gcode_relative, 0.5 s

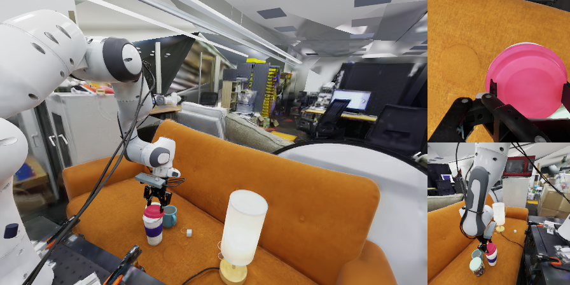R 481 51 199, -33 0 -94, 1 100 0, 70. Camera -56 -428 799, 88 33 -34, 38 -92 7

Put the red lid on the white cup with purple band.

G91 G1 X-0.3 Y0.4 Z0.2 A0.0 B0.0 C0.0 S30.6
